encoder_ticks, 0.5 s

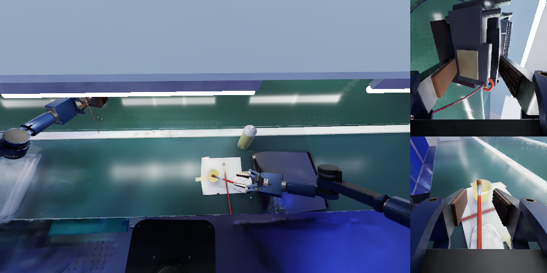R joints -46 19 -88 16 -45 43, 408 -320 115, 25 84 -48, 96 -29 0, 36. L joints 30 35 -78 21 23 143, 767 406 226, 90 -13 -43, 42 -6 90, 56. Torso joints 30. Base. Camera 217 -155 875, 47 -2 -88, 1 -100 3
1522,2270,1051,2234,1541,2541,36,2385,2447,1163,2282,2312,3674,56,30,0,0,2048

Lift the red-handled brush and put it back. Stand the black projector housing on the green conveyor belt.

1522,2270,1051,2234,1541,2541,37,2410,2497,1235,2365,2312,3594,15,30,0,0,2048
